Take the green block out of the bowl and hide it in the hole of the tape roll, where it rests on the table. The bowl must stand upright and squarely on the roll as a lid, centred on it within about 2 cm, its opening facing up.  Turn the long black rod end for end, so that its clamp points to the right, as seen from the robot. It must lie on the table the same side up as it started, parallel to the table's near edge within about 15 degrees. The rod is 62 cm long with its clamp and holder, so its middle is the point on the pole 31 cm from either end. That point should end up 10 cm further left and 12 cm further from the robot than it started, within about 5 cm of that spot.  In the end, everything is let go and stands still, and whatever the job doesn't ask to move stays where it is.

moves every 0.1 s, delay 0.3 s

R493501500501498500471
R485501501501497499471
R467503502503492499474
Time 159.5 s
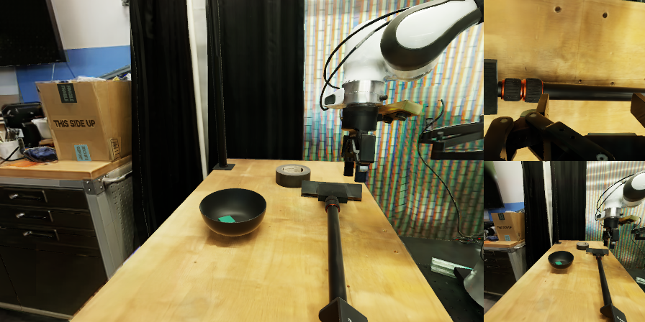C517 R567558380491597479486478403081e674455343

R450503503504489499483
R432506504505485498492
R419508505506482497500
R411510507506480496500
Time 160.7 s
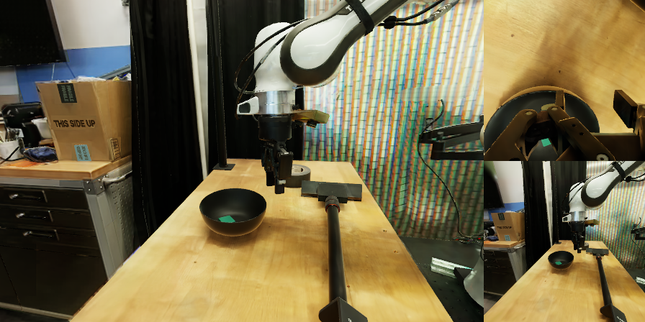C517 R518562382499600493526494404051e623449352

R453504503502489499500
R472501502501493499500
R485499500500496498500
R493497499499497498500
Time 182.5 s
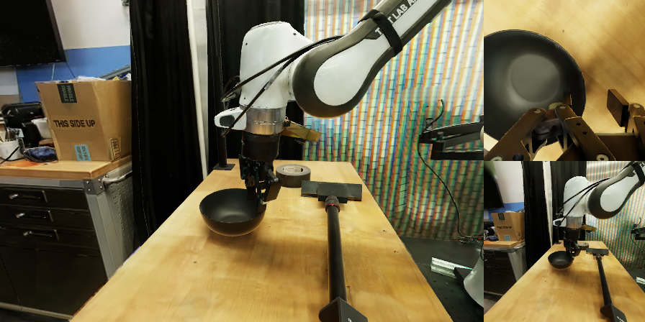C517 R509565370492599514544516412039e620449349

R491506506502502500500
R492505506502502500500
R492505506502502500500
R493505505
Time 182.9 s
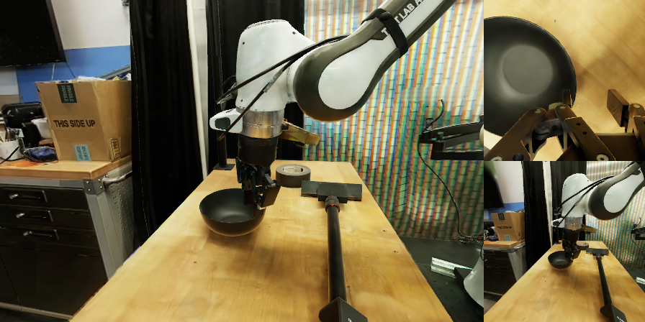C517 R507565367492599515543517412039e619449348

R495504504
R497502502
hold
hold
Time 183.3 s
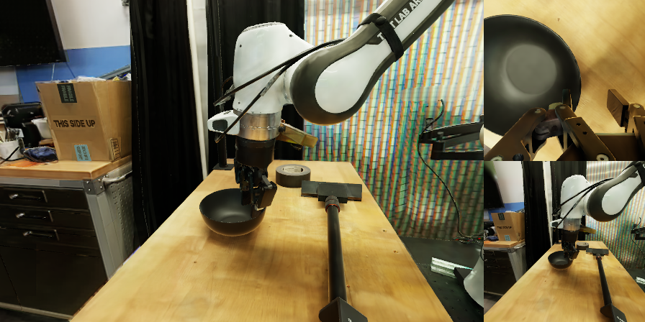C517 R505567368492598516542518411039e617449348

R501498499
R502499499
R502499499
R502499499
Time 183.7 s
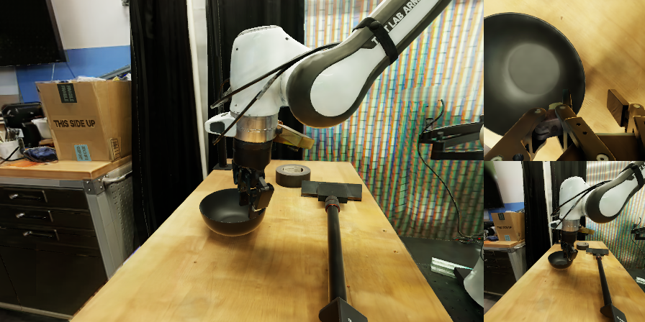C517 R505567369492598517542519411039e616450348

R502499499
R502499499
R502499499
R502499500
R502505501
R501511502
R500524504
R498535505
R497538506
R497536506
R497527505
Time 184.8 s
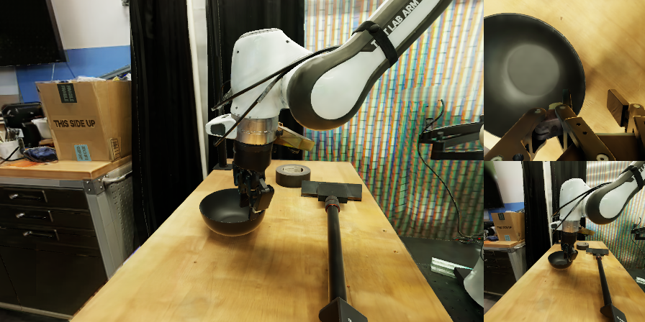C517 R505570369492598517542519411039e614450348

R497519504
R497512503
R498508502
R498506502
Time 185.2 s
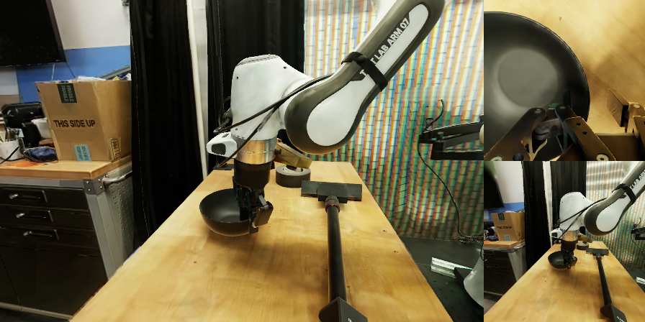C517 R504579370492598517542518411039e610452349

R499505502
R499505502
R499505502
R499505502500500500461
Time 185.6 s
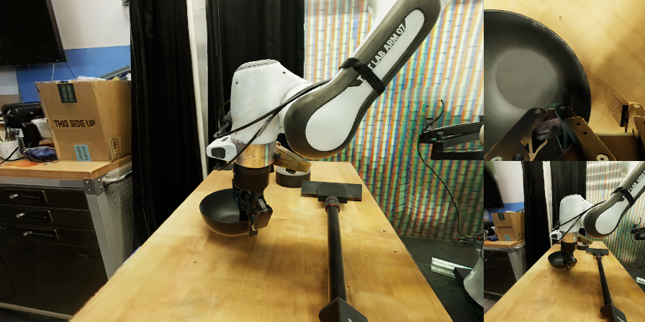C517 R504579370492598517542518411039e609452349

R499505502500500500461
R499504502500500500464
R500502502500500500473
R500500501500500500482
R500499500500500500491
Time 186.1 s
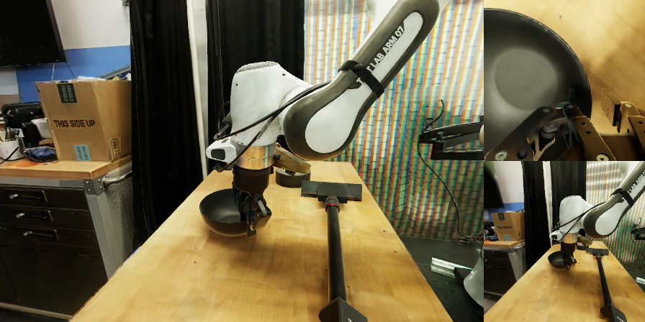C517 R504581370492598517542518411018e608452349

R500500498500500500493
R500500498500500500493
R500500498500500500493
hold
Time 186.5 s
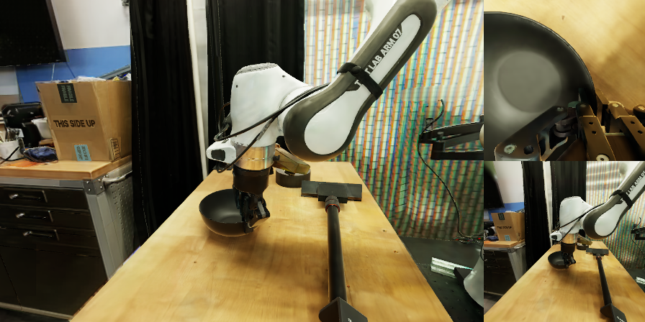C517 R504581371492598517542519411007e608453349

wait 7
R501492500
R501484500
R501467500
R501451501
R508438510500499499493
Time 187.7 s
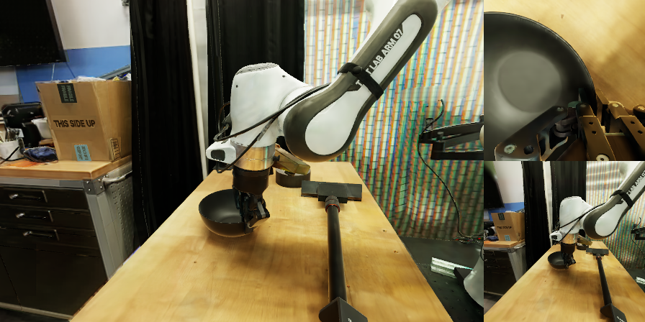C517 R504580371491598517542519411007e608452349

R515432518500498499493
R529447535499495499493
R540464548499492499493
R549482558498491499493
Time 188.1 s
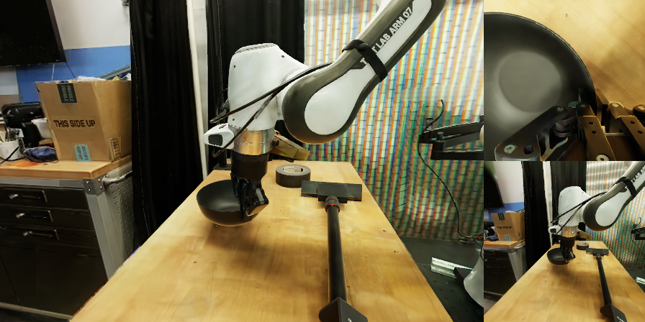C517 R504568372492598518542520411007e614450349

R555493560498490499493
R555496558498490500493
R552496555498489502493
R550495554498489503493
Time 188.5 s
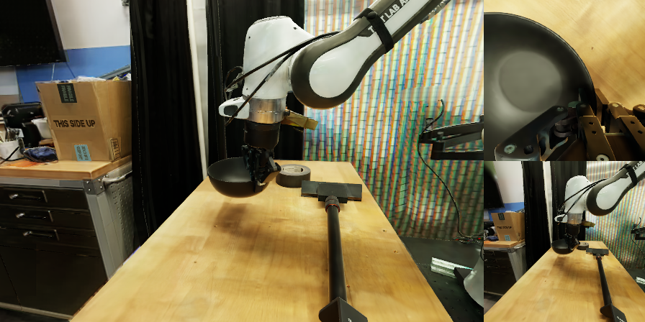C517 R515561388492598518548519414007e625448350

R549494554499488503493
R548494555499488503493
R547494556499488503493
R546494556500488503493
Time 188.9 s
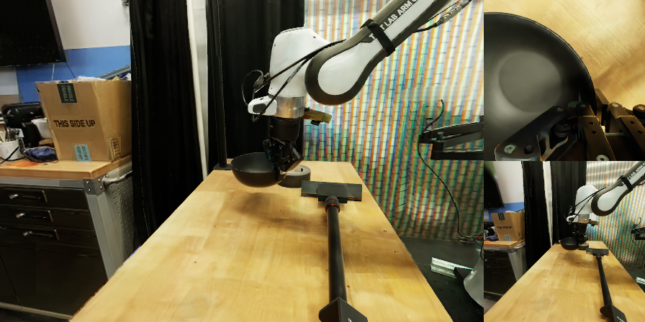C517 R528562404492598516555518418007e632447352

R546494557500488503493
R545494556500488503493
R544495557500488503493
R541495553500489503493
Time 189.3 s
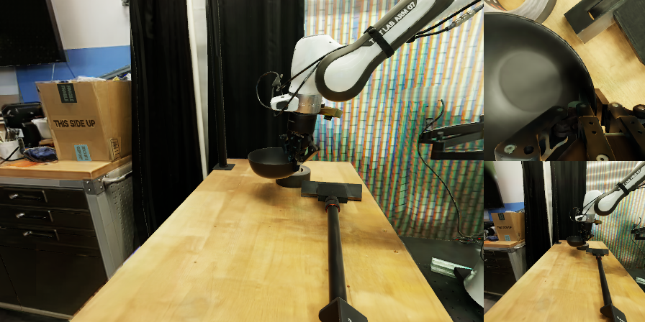C517 R544563424491599514563517424007e638447354

R537494551499490503493
R526493541499492503493
R517493534500493503493
R507494523500495503493
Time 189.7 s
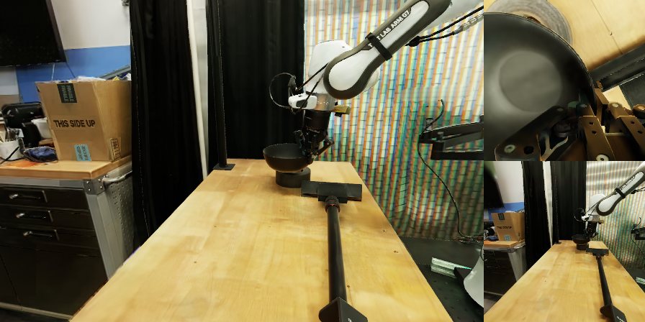C517 R558563439490599513570517430007e641447356

R500495515500497502493
R497495510
R496495509
R496495508
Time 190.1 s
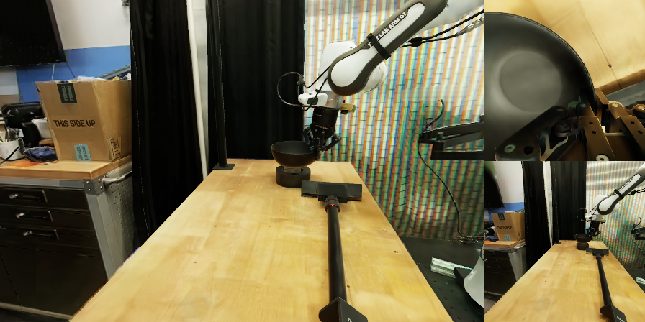C517 R565563447488598512573517434007e642448357

R496495508
R497495507
R498497505
R498499502
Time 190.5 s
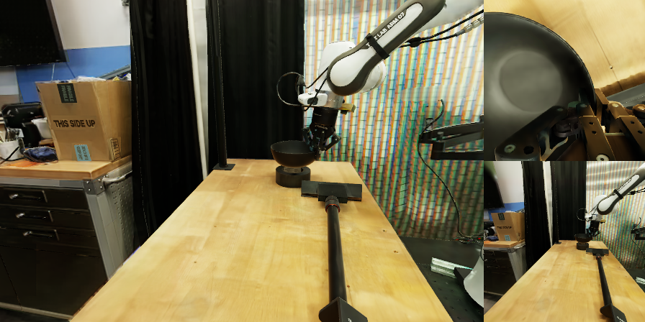C517 R564562447487598512573518434007e641448358

hold
R499501499
R499500499
hold
